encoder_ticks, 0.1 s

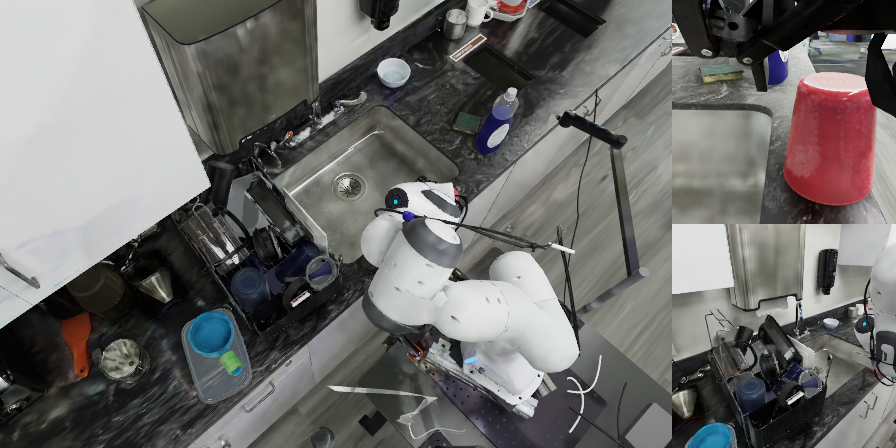R joints 63 51 -68 -155 -5 175 98, 379 -255 85, -2 -72 -69, -100 3 0, 88. Camera 46 510 1354, 34 -32 -89, -68 -73 0
2761,2623,1271,280,1987,4037,3166,88

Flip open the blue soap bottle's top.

2872,2553,1137,252,1980,3966,3108,88
